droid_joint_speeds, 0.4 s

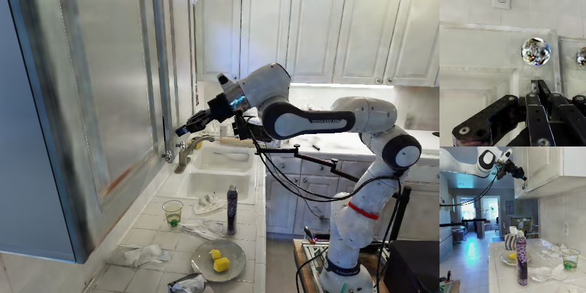R joints -9 -24 14 -109 4 146 3, 605 93 566, 86 4 -51, -4 100 0, 0. Camera 473 861 820, 2 -93 -37, -100 -2 0

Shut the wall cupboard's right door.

[-0.05, 0.10, 0.05, 0.09, -0.09, 0.00, 0.10, 1.00]
